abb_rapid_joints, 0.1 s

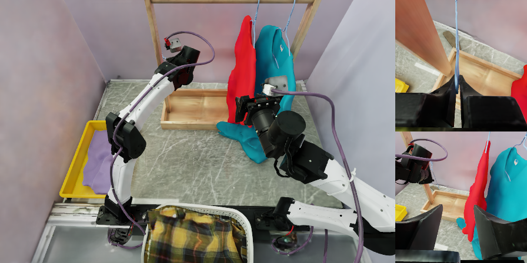R joints 58 52 65 -8 45 -3, 245 -133 425, 97 23 7, 23 -97 0, 60. L joints -32 123 129 -48 -46 -34, 513 118 273, 82 34 -45, 40 -92 3, 3. Camera -185 -11 884, 56 4 -83, 3 -100 -2
T_ROB_R: MoveAbsJ [58.1,52.1,65.2,-8.2,44.9,-3.3], vmax, fine, tool0;
T_ROB_R: g_MoveTo 60.2;
T_ROB_L: MoveAbsJ [-31.6,122.8,129.3,-47.6,-46.3,-34.0], vmax, fine, tool0;
T_ROB_L: g_MoveTo 3.4;

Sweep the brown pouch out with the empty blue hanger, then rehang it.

T_ROB_R: g_MoveTo 61.6;
T_ROB_L: MoveAbsJ [-34.6,124.6,126.8,-46.0,-60.0,-40.9], vmax, fine, tool0;
T_ROB_L: g_MoveTo 0.0;
